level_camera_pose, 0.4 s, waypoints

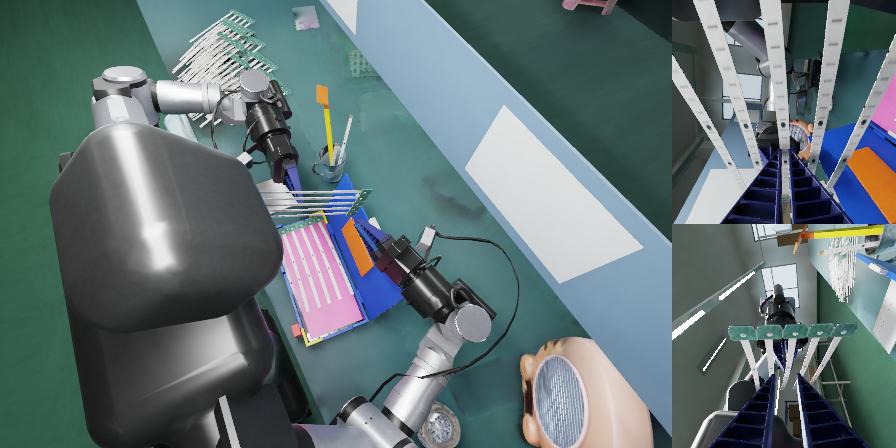R 51 647 302, -62 -8 78, -13 99 1, 24. L -78 632 350, 36 14 -92, -20 98 7, 9. Camera 969, 0 91 42, 100 0 0
R513662326438492578487599501024 L481658337536514408480598507009

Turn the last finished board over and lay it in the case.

R513662325438489578486599503025 L482656336536511408481598504000
